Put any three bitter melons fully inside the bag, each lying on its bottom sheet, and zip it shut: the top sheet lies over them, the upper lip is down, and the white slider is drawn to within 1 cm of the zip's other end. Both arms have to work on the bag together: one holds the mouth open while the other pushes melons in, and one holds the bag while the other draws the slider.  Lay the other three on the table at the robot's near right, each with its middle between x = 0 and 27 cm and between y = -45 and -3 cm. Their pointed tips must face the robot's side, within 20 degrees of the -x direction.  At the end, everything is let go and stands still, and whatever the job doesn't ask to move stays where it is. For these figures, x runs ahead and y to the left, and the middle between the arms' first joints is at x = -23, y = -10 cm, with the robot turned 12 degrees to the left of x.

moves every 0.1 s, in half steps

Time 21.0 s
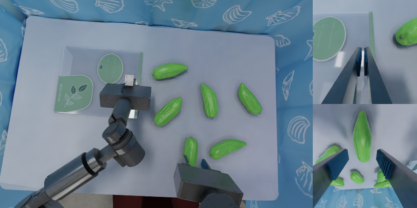C582 R536642219504597523402499522055e576526222 L484656290504582558600501492005e434601202

L497494490500504500495
L497490479500506500495
L495490475500508500495
L497488475500508500495
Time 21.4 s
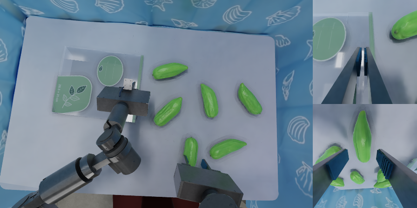C582 R536642219504597523402499522055e576526222 L484654286507581558599501487005e431603201

L498494486
L498494486500506500495
L497490477500510500495
L495490475500508500495
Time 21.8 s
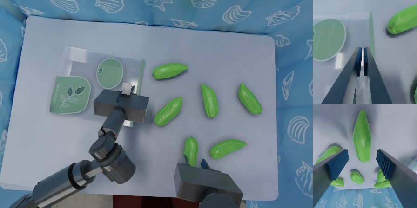C582 R536642219504597523402499522055e576526222 L483652282510581557598500482005e428606199

L495488475500508500495
L496494485e500514486
L498494486498504500495e504514484
L499490478498508498495
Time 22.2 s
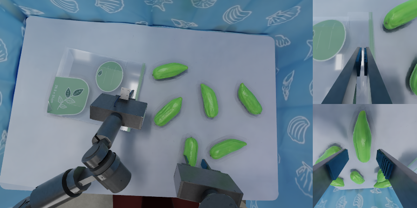C582 R536642219504597523402499522055e576526222 L483650278513582556597500477005e426608197

L497488477500510498495
L495488477500508500495
L496494485
L495484475495508489495e484516482
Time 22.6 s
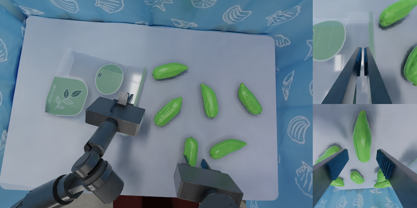C582 R536642219504597523402499522055e576526222 L482647273519582555596497471005e422610195

L494470459491514477495e465522473
L490470456490514474495
L490470456490516474495
L490468456490516474495
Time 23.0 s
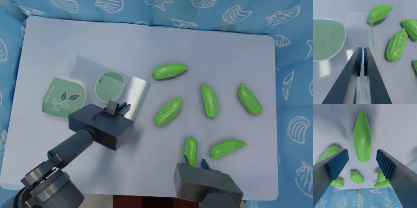C582 R536642219504597523402499522055e576526222 L481640263540580545589477461005e413614191

L490466456489516476496
L493482475494508487496
L497498495
hold
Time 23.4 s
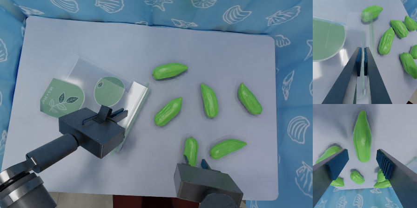C582 R536642219504597523402499522055e576526222 L480637259549578540585468457005e408614189

hold
hold
R498500502500502500500e498500500
R497500504500506500500e496502499
R495500507502512502500e498504500
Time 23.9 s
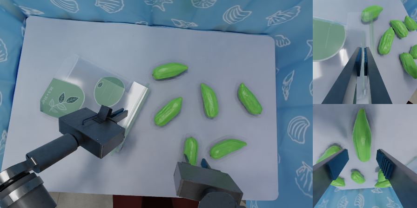C582 R536642220505597523403499526055e576526222 L480637259549578540585468457005e408614189

R490500511501520504500e498504502
R488500512501524506500e498506502
R486502516503530507500e496506501
R485502520503536508500e494508501
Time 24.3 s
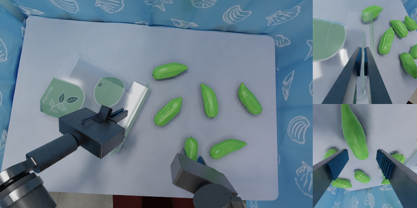C582 R533642224505597524411493546055e576528223 L480637259549578540585468457005e408614189

R483500522503538510500e498508502
R482500524503542510500e496510501
R480500523503548510500e493512503
R478500525502552512500e493514503
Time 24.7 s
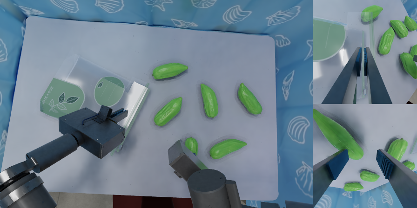C582 R529642229505597524434485573055e575530223 L480637259549578540585468457005e408614189

R480502525502554512500e493514503
R480502527502558512500e494514501
R480500527502562514500e494514501
R480500527502564514500e496514501
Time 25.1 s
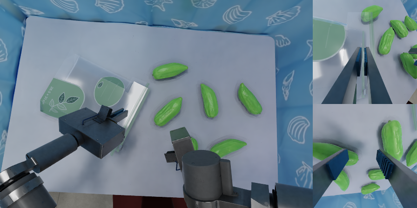C582 R525642236506597523476479595055e574533224 L480637259549578540585468457005e408614189

R480502527500564514500e494514501
R482502526500566516500e494514501
R482500526500568514500e494516501
R484502526500568514500e492518501
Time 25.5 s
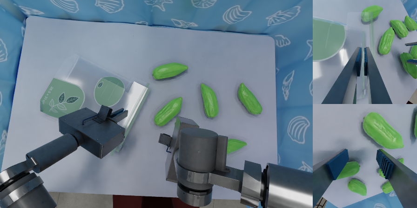C582 R521642242506598520530479593055e572536224 L480637259549578540585468457005e408614189

R484502524500570514500e494516501
R486502524498570514500e492516501
R487502522498570514500e494516501
R489502521498570512500e492516501
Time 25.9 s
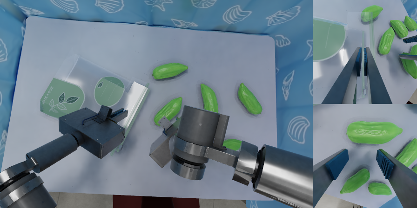C582 R518642248505598516576485563055e571540224 L480637259549578540585468457005e408614189

R489504519496568512500e492516499
R489504519496566512500e494516499
R492504517497564510500e494516499
R494504515497562510500e494514499
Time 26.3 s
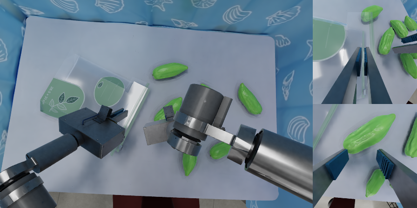C582 R517643252504599511598494517055e569543224 L480637259549578540585468457005e408614189

R494504513497562508500e494514499
R496504514495558507500e492514499
R497504510495554507500e496512499
R497504510495552505500e494512499
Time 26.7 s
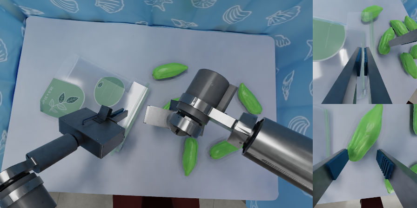C582 R516644255502600507596500472055e568546224 L480637259549578540585468457005e408614189

R497504510495546505500e494512499
R497504508495542505500e496510499
R499504506495538503500e496508499
R499502506496534501500e496508499
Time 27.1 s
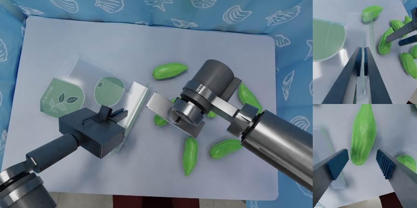C582 R516645257501600503583501444055e567548224 L480637259549578540585468457005e408614189

R499502504498528502500e496506499
R500502502498520502500e500502500
R500502502498514502500e500502500
R498502502498508502500e500502500
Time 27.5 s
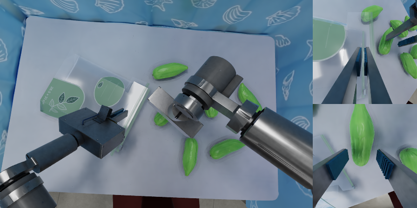C582 R516645257500600501574501433055e567549224 L480637259549578540585468457005e408614189

Re500500500
hold
hold
hold
hold
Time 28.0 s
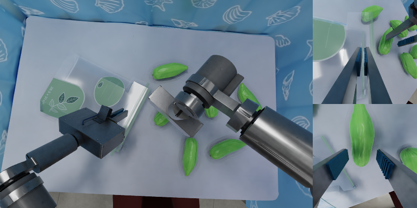C582 R515645257499600501573501432055e567549224 L480637259549578540585468457005e408614189

R500512500500500500519
R500524500500500500519
R498526500500500500505
R498526500
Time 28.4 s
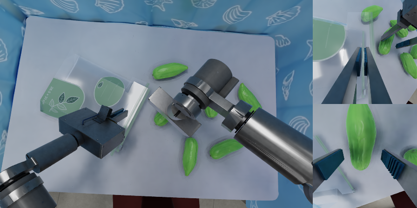C582 R515650257500600500573500432073e565552223 L480637259549578540585468457005e408614189

R500528500
R500528502e487508492
R500528502500498500500e485508492
R498516500
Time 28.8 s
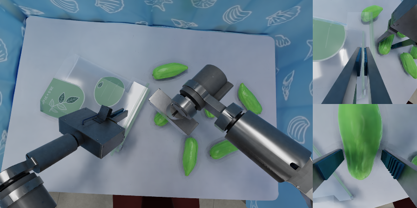C582 R516656257500600500574500433073e563555222 L480637259549578540585468457005e408614189

R498504498500500500460
R500500500500500500460
R500500500500500500460
R500500500500500500460
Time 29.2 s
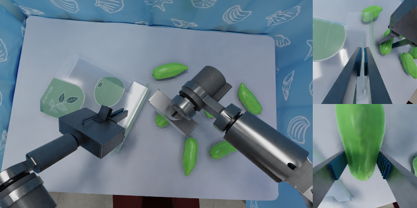C582 R515656257500600500574500433050e563555222 L480637259549578540585468457005e408614189

R500500500500500500460
hold
R500466500
R500432500
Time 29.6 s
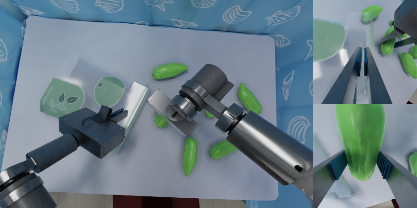C582 R515651257500600500574501433050e564552222 L480637259549578540585468457005e408614189

R500420502
R501422504
R502456502
R500490500
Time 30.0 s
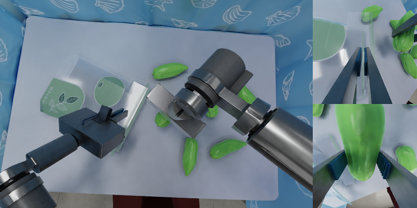C582 R515638257499600501574501433050e566543223 L480637259549578540585468457005e408614189

hold
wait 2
R500498502502498500490e500498500
R495496507506490501490e500494498
R490494513510478499490e496488497
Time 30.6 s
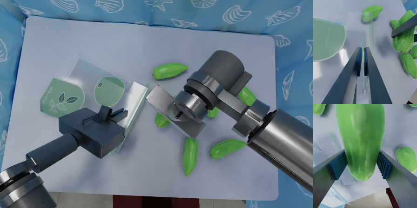C582 R514638258499600503578502437050e566542223 L480637259549578540585468457005e408614189

R486490516516466498490e495480495
R483486520521458497490e497472493
R481484522525450495490e495468491
R479482519527440494490e495462489
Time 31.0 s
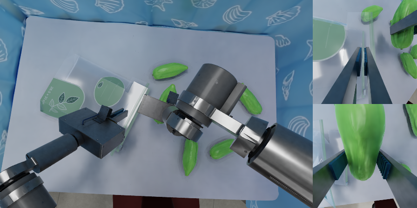C582 R511636262498598520595508469050e565536221 L480637259549578540585468457005e408614189

R480482515528434490490e494458485
R484484512528430486490e492456483
R489486505527424484490e493454479
R498490498525422479490e493452477
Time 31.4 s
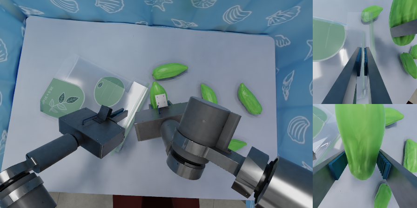C582 R508633263493593537596497527049e563527217 L480637259549578540585468457005e408614189

R509496491524422475490e492454475
R522500485522422473490e492454471
R537504479518422470490e494452469
R552508475515424468490e493454467
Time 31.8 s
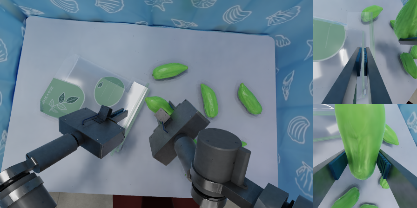C582 R514634259487588545560471574049e562517210 L480637259549578540585468457005e408614189

R569508471513430465490e493456465
R581506469509434465490e495458463
R590504466505436466490e495460463
R598500461502444470490e495462461
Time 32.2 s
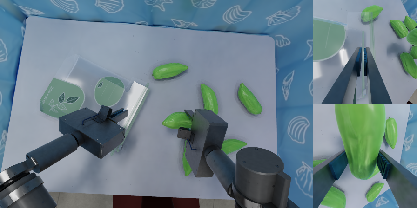C582 R532635252487589543506457590049e561508202 L480637259549578540585468457005e408614189

R603496458502450472490e495466461
R601492458499456476490e497470463
R595486457497462477490e503472468
R587484454497466479490e501474466
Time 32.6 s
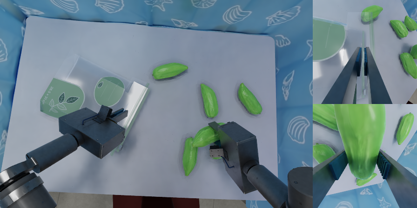C582 R553634242491592539468460586049e560501194 L480637259549578540585468457005e408614189

R577482452496472483490e499478467
R567480457495478489490e500480470
R556480460497480492490e500484474
R546482464499486494490e499486478
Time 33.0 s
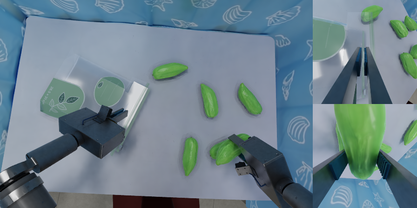C582 R567630232492593535450466580049e560498189 L480637259549578540585468457005e408614189

R532486472499490496490e501490482
R521490479498492498490e500494488
R514494488e499496492
R505498495e501498496
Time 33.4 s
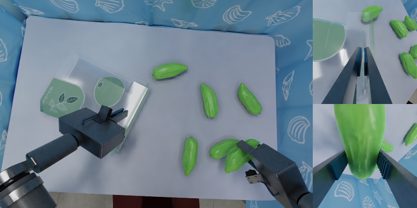C582 R571628229492594534446467577049e559496186 L480637259549578540585468457005e408614189

hold
hold
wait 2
R507506497498494498490e503502507
R517520492493478491490e510512528
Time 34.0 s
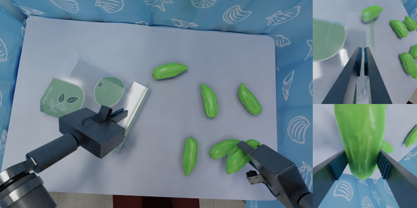C582 R572629228493594533441469575049e560498188 L480637259549578540585468457005e408614189

R534540487484462486490e519524553
R550558477478448483490e526538572
R564566465474440482490e529550579
R573566456472440484490e530556575
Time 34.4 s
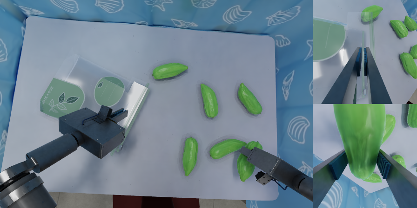C582 R584641223496599514412489547049e565505202 L480637259549578540585468457005e408614189

R573562454474444486490e529558567
R562548458477456491490e523550550
R540528471484474496490e514532528
R516510488494490497490e505512511
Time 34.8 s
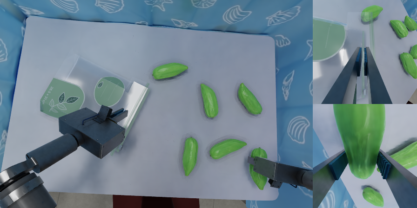C582 R594649216500600499402500521049e569514211 L480637259549578540585468457005e408614189

R501502496
hold
hold
hold
R502512500
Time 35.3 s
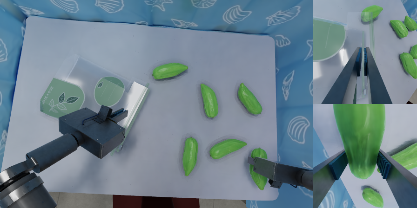C582 R595650216500600499402500521049e570515212 L480637259549578540585468457005e408614189

R500524500
R500528498e541512526
R500528498e549512527
R500516500500502502518
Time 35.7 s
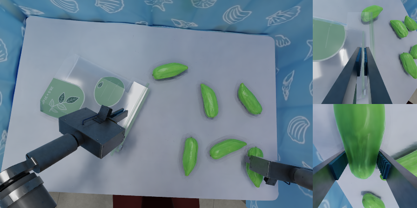C582 R595655216500600499402500521053e576517216 L480637259549578540585468457005e408614189

R500504500500502502518
R500500500500500500510
hold
hold
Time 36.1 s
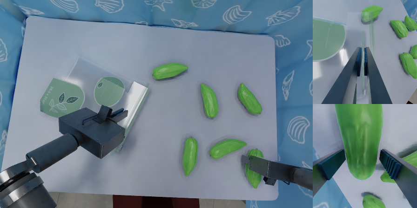C582 R595656215499600499402500521067e577517216 L480637259549578540585468457005e408614189

hold
R500472500
R500444500
R500436502
R500436502
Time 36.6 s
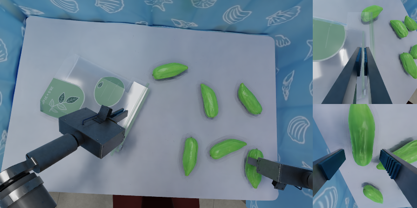C582 R595645216499600499402500522067e572510210 L480637259549578540585468457005e408614189

R500464502e498468473
R500492502e513486496
hold
hold
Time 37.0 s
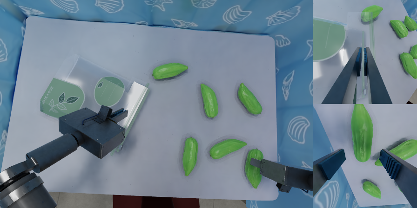C582 R594642216500600499402500521067e571507207 L480637259549578540585468457005e408614189

hold
R498500500500504502500e502498500
R488502498501518504500e504498501
R472502500503538510500e504500501
R459502504502554516500e506500503
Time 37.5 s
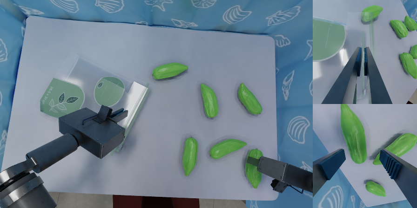C582 R590642216494600501409494541067e572506207 L480637259549578540585468457005e408614189

R452502511501566518500e507502505
R447502521503576523500e507502505
R445498533504584527500e509502505
R447494543502588529500e509502505
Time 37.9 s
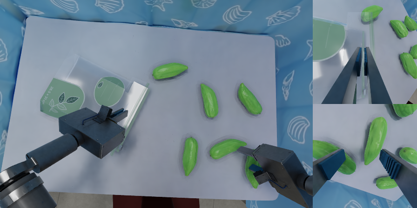C582 R578642222479597511451480585067e574507208 L480637259549578540585468457005e408614189

R450488553502588531500e509502505
R459484561504584531500e509500505
R469482564504580531500e509502505
R479480566504574529500e509502505
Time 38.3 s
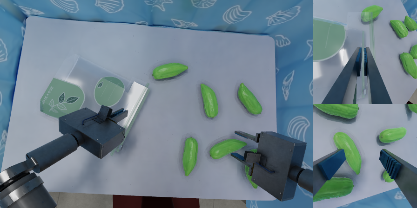C582 R570638235470591530517474595067e575507209 L480637259549578540585468457005e408614189

R489480561504564527500e507502505
R497482552505552523500e505504505
R500486540504538517500e506502503
R501492524503522510500e504500503
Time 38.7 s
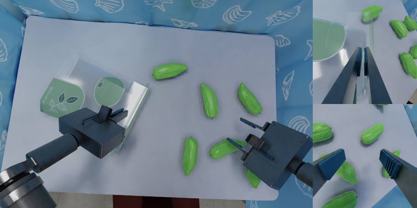C582 R569635245469585543552477582067e577507210 L480637259549578540585468457005e408614189

R501496508501508504500e502500500
hold
hold
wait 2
R499500506500504502500e498502502
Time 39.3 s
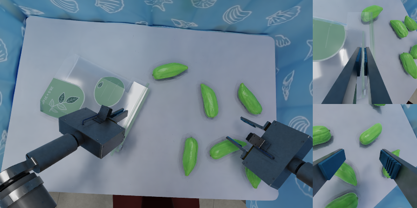C582 R569635245469584544555478581067e576508210 L480637259549578540585468457005e408614189

R492504515501512504500e492508503
R484510526503520508500e481518507
R477514533504528513500e473528508
R474518539504534515500e466532509
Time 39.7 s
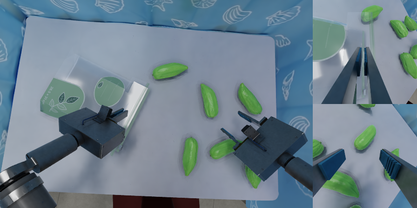C582 R566637252472581551571481568067e572512212 L480637259549578540585468457005e408614189

R474520541506540517500e465536507
R474520539505542519500e463540507
R477520535505542521500e461540503
R480518529507538519500e464538501
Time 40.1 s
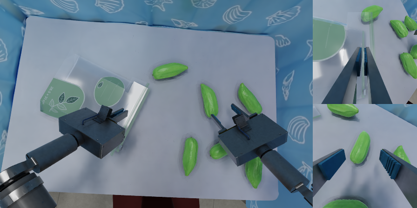C582 R561641260479575563591491542067e565520213 L480637259549578540585468457005e408614189

R485518522506534517500e468534499
R490514515504530515500e474528498
R493510509505524511500e480522497
R495506505503514507500e488514498
